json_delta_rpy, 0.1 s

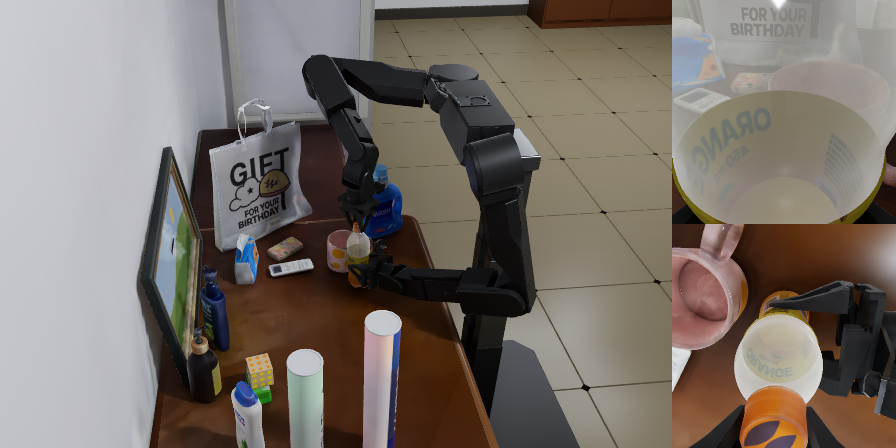R 268 -82 208, -2 1 -100, -67 74 2, 32. L 265 -82 77, 66 -74 -15, -75 -67 0, 60. Camera 487 1509 1312, -8 -82 -56, -100 10 0

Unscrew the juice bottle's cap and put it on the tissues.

{"right": {"position": {"x": -1.1, "y": -1.6, "z": 9.3}, "rotation": {"roll": -0.9, "pitch": 0.4, "yaw": 0.0}, "grip": 0.00}, "left": {"position": {"x": -1.1, "y": -1.2, "z": 0.0}, "rotation": {"roll": 0.0, "pitch": 0.0, "yaw": -0.3}, "grip": 0.21}}
